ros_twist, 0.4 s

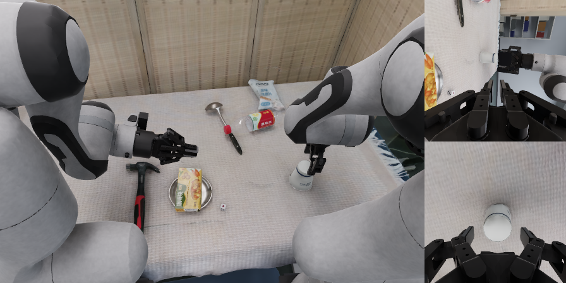R 359 -295 110, 0 0 -100, -99 12 0, 74. L 354 62 179, 0 -97 -26, 6 -26 96, 12. Camera -184 25 835, 66 -3 -75, -3 -100 1

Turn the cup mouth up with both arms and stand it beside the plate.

right_twist: {linear: {x: 0.001, y: -0.002, z: -0.002}, angular: {x: 0.00, y: 0.00, z: 0.00}}
right_gripper: {position: 0.074}
left_twist: {linear: {x: -0.001, y: -0.038, z: 0.014}, angular: {x: -0.23, y: -0.01, z: 0.00}}
left_gripper: {position: 0.012}
